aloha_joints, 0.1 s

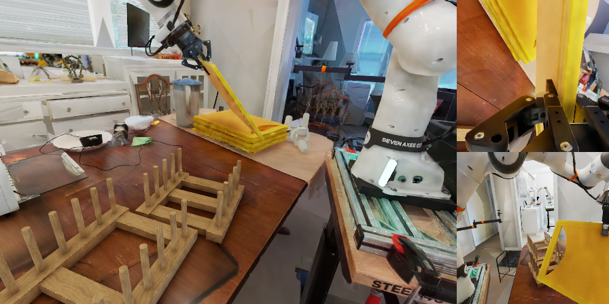R joints -7 42 4 -63 -26 72 -125, 589 -157 354, -55 -35 -76, -64 -41 65, 13. Camera 258 657 420, 25 -88 -41, -95 -30 7
[-0.115, 0.737, 0.073, -1.106, -0.456, 1.260, -2.186, 0.14]

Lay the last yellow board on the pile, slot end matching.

[-0.130, 0.654, 0.054, -1.275, -0.596, 1.346, -2.328, 0.01]
